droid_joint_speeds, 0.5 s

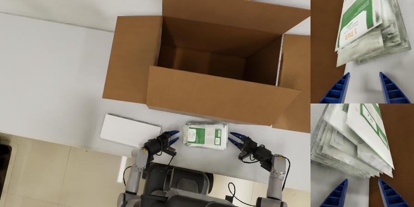R joints -13 -38 7 -57 65 -70 -80, 364 -212 50, 34 85 -41, 63 11 77, 50. L joints 15 22 -2 -100 -93 -52 43, 306 124 52, 50 -74 -45, -77 -13 -62, 49. Camera 371 249 1450, 8 3 -100, 19 -98 -2

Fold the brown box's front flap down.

[0.09, -0.15, -0.04, -0.28, -0.08, -0.01, 0.40, 0.59, 0.00, 0.00, 0.00, 0.00, 0.00, 0.00, 0.00, 0.51]
